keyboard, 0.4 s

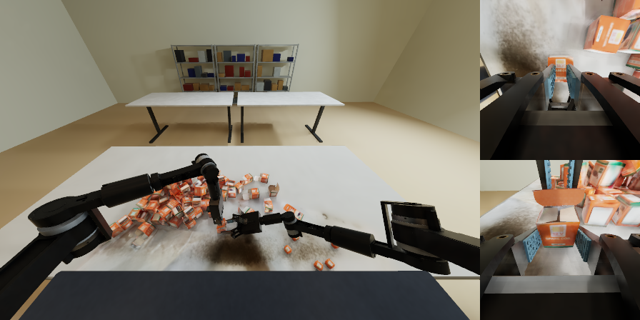R -88 750 341, -92 40 4, 4 0 100, 47. L -106 685 344, 0 100 -1, 3 1 100, 18. Base. Camera 772, 0 63 78, 100 0 0

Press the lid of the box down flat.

R> x2 L> d4 f5
